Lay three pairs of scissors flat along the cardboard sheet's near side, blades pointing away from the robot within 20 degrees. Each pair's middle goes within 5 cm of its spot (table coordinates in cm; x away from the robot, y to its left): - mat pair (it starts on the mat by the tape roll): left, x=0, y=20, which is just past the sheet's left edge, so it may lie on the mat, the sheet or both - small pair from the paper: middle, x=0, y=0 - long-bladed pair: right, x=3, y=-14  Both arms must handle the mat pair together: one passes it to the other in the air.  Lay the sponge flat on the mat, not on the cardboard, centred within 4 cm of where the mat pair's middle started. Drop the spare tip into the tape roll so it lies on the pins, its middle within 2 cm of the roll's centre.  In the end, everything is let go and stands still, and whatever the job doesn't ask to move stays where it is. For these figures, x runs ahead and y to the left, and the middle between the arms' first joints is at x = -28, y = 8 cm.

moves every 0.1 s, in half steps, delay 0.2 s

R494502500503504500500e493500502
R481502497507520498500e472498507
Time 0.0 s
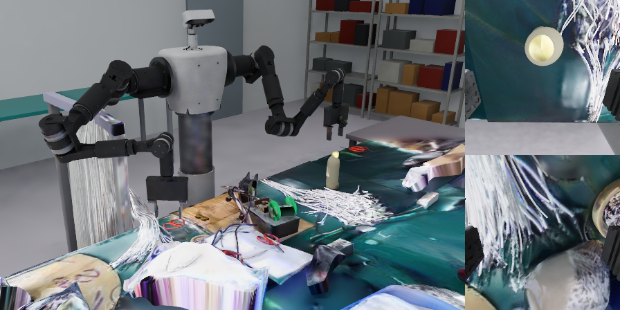C520 R441693621499600503600501495080e355624614 L617660753501600500427501432080e566653770

R459504495514536496500e444496514
R434502489521552497500e418486523
R415496481521566500500e400472528
R405484474520576502500e391454531
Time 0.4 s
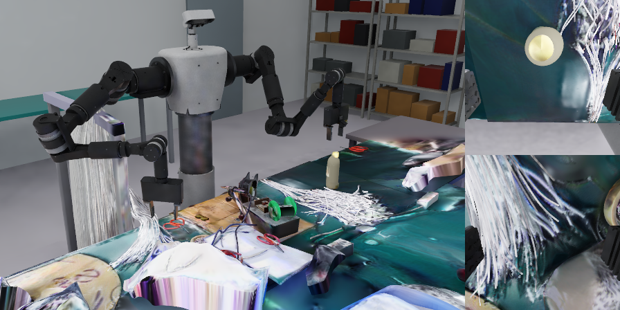C520 R434694622502599513596502473080e346622617 L617660753501600500427501432080e566653770

R399470466520580505500e390430533
R401454457519582506500e400408531
R415438454515580508500e416388524
R434424454510574509500e441374515
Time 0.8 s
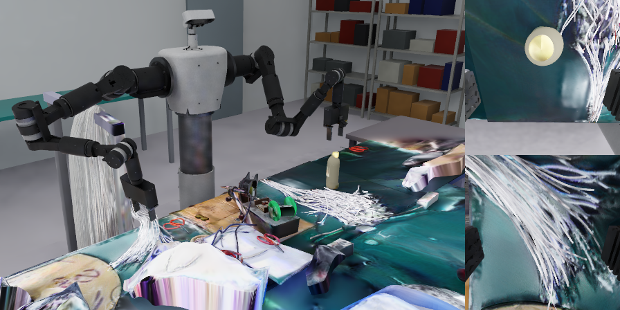C520 R416687617512596525565511425080e328609622 L617660753501600500427501432080e566653770

R462416461509566511500e470366503
R494412468509556511500e498370493
R515426486511546512500e526380483
R537436501509538511500e543392479
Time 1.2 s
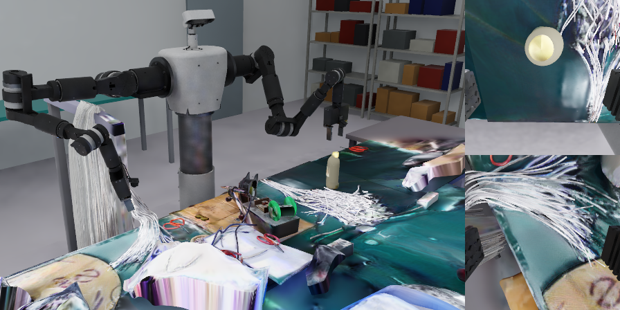C520 R410669610520595525521521404080e320585624 L617660753501600500427501432080e566653770

R551444509508528509500e554410476
R553460518509520508500e557430476
R546476517507514507500e548452479
R529486510504508504500e530472487
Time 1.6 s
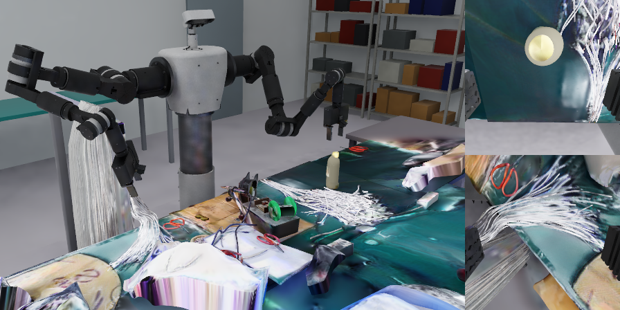C520 R419658613519594528497529405080e327568620 L617660753501600500427501432080e566653770

R513494501e512488495
R507496495
R505496497
R507494495
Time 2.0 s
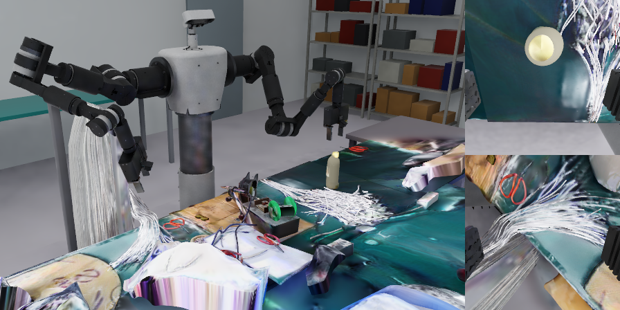C520 R422657615518594530493531405080e332563618 L617660753501600500427501432080e566653770

R505494494
R505496494
R504498498
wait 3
R500500497499502501500e503496500
R503502494499506507500e517480496
R504504490496512513500e538458494
R505512488495520520500e562438491
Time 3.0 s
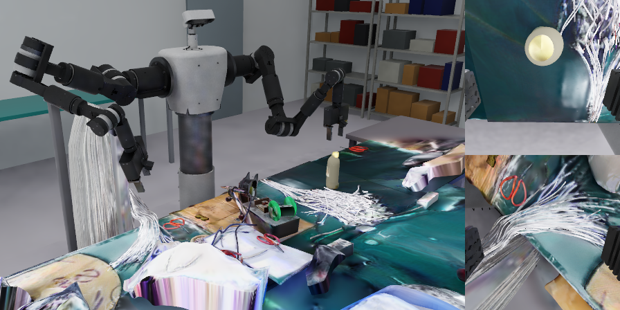C520 R423657615517594529491531405080e335560617 L617660753501600500427501432080e566653770

R511516488493524526500e586426488
R518524492490524532500e614424487
R528532498489524533500e642426488
R539544508488524532500e662436493
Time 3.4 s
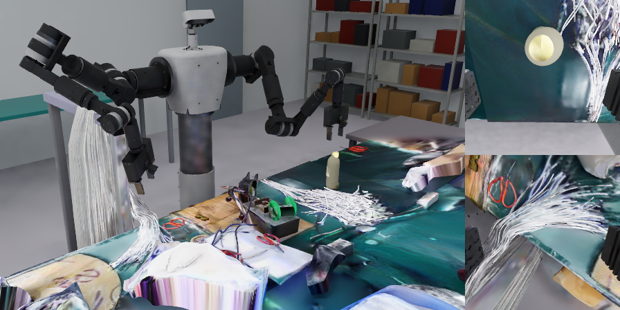C520 R426660612506597522469523408080e351548616 L617660753501600500427501432080e566653770

R546556520486524533500e683452500
R552568535486520531500e697472508
R554578551486518528500e702494520
R552588568487516526500e701516530
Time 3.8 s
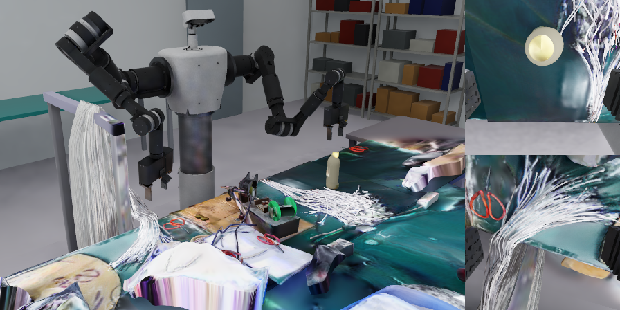C520 R436670615489598513448506415080e384539616 L617660753501600500427501432080e566653770

R550596582490512523500e695536540
R542598591490510520500e678550550
R533594594492508517500e657558555
R524584594495504514500e632558557
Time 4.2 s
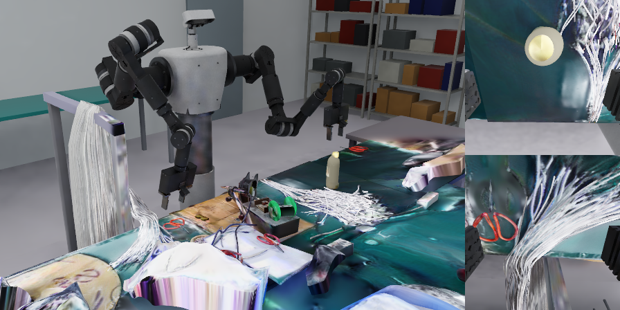C520 R447688630475597507437489423080e421543622 L617660753501600500427501432080e566653770

R514570583496504510500e603552552
R508552566496502507500e575542543
R502532540e544526526
R501514517e518512510
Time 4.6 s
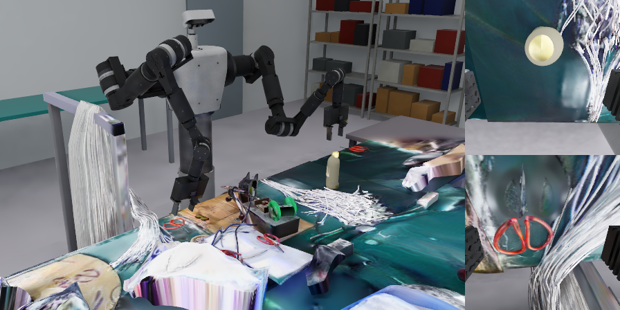C520 R451702646469595505434482427080e443552631 L617660753501600500427501432080e566653770

R499504504
hold
hold
hold
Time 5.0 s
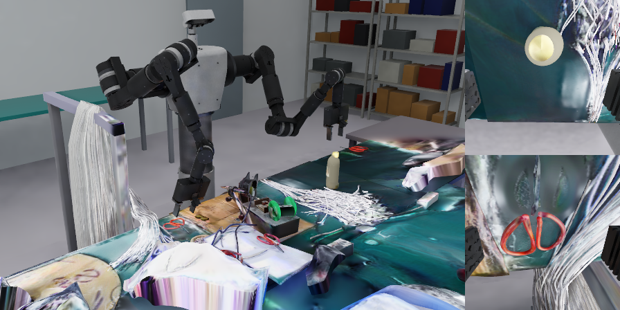C520 R451703648468595505435482426080e447555633 L617660753501600500427501432080e566653770

R500514497501502499460
R503528494501504496460
R502550491504504493465
R502564486504506490484e481560461
R500556492503504494493e486552471
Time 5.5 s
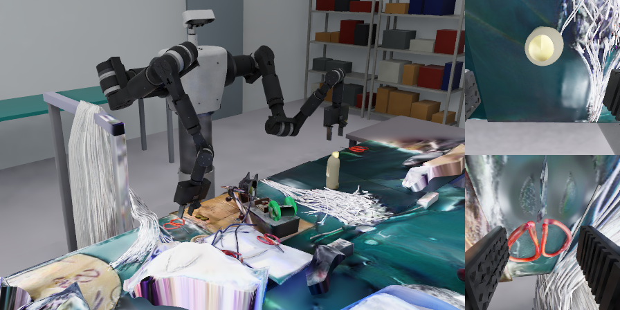C520 R453709648471596506434485427037e446559631 L617660753501600500427501432080e566653770

R497542500
R499532501
R497528500
R497514500500502500469
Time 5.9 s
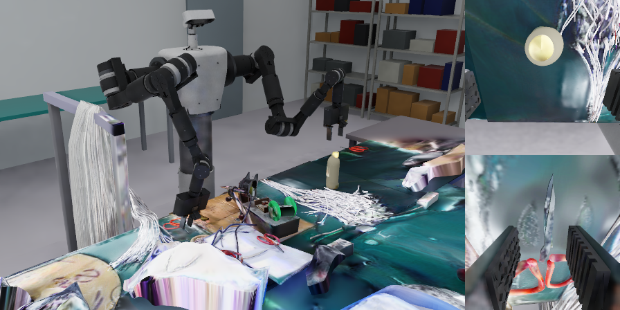C520 R453718646474596508432488428031e445567627 L617660753501600500427501432080e566653770

R499504501500502500469
R500500500500500500485
R500500500500500500495
R500500500500500500495
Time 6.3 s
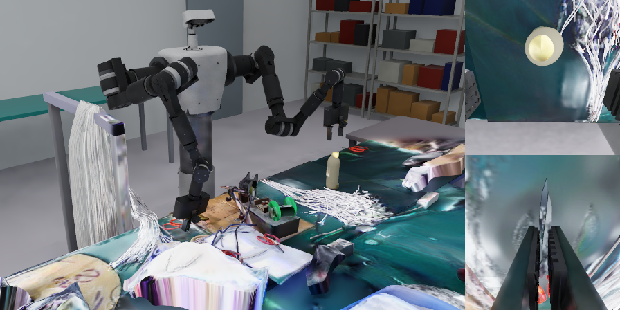C520 R452720646474596508431488428005e445569627 L617660753501600500427501432080e566653770

R500500500500500500495
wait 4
R499482501 L488498492500502500500
R499462501 L476498484500506500500
R513430501500506500495 L450494466500514500500
R527410503499510501495 L428492452500518500500
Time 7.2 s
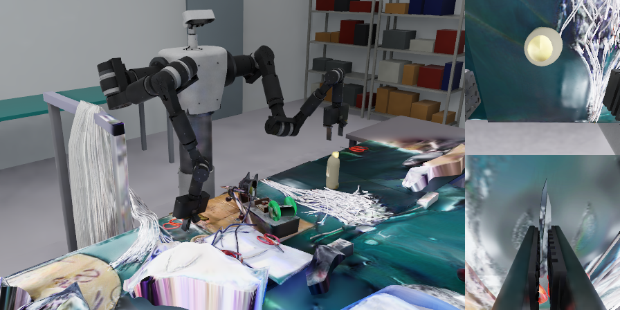C520 R453718646475596507431488428005e444566627 L616660752501600500425501433080e563653769

R561398504499522504495 L409490440499522501500
R587394508500534506495e480452501 L400490435499526501500e445504480
R601396513500538506495e484468499 L397490432500528500500e458506490
R604398518500540506495 L397492435500526500500
